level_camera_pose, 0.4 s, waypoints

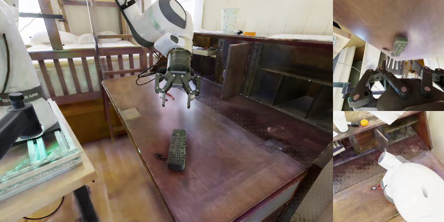R 29 209 428, -8 66 -74, 100 4 -7, 70. Camera 296, 0 47 88, 100 0 0
R507552357492566426600504493070

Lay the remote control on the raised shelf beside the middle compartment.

R510559349491565424599496485070
